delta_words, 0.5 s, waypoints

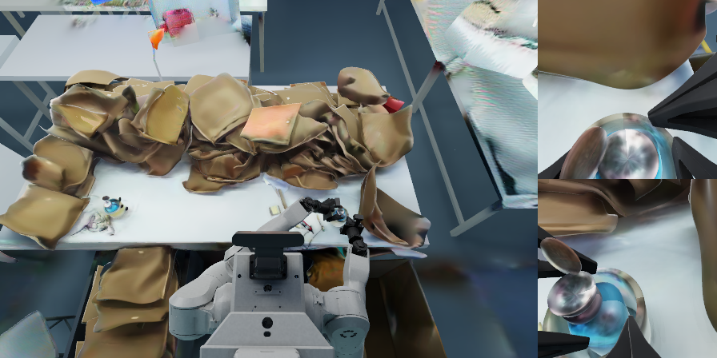R 408 1405 578, -2 42 91, 98 18 -7, 0. L 371 1394 608, 90 43 -1, -1 -1 -100, 62. Camera 1497, 0 86 50, 100 0 0

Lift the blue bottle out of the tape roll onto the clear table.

R down 4 tipnear 1 ccw 1 L left 2 away 2 ccw 1 close 36
